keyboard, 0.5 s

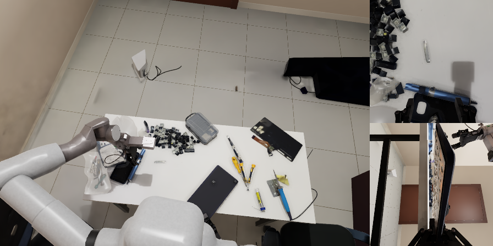R 110 1200 156, -47 0 88, 1 -100 1, 7. L -194 1103 402, 31 95 -3, -11 0 -99, 69. Camera 1215, 2 89 46, 100 -2 0

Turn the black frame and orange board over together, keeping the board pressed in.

R> f9 z24
